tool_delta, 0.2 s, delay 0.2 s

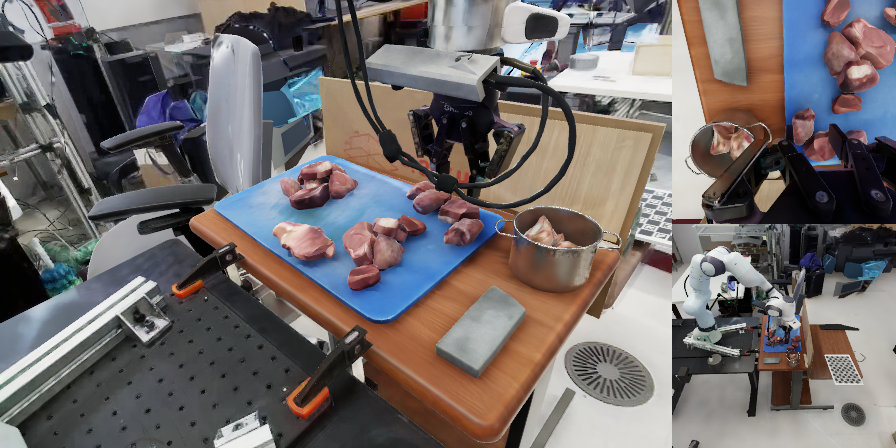R 128 253 458, -3 100 0, -67 -2 74, 43. Camera 358, -6 54 84, 99 11 0

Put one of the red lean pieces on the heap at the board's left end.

R520549503503498488501
